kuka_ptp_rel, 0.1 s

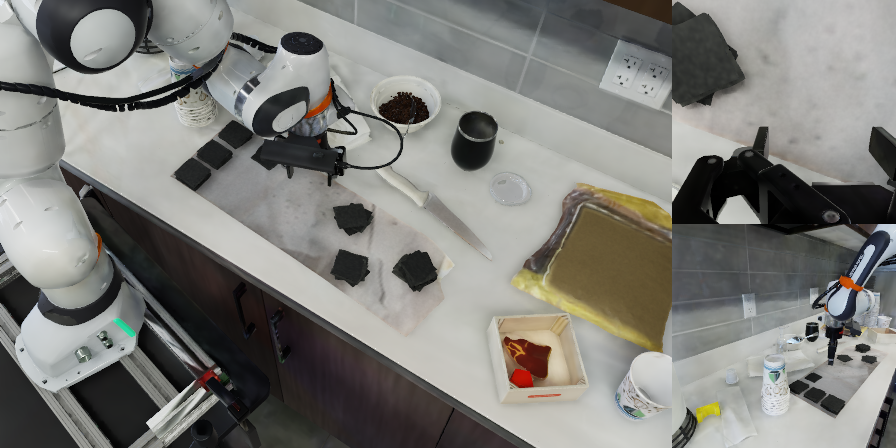R joints -9 13 3 -143 -5 156 -33, 466 -45 35, -1 -2 -100, -53 85 -1, 76. Camera -50 -661 1043, 39 41 -82, 72 -69 0

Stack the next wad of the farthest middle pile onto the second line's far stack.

PTP_REL {A1 -1.32, A2 0.35, A3 -0.18, A4 0.63, A5 0.04, A6 -0.26, A7 -3.51}
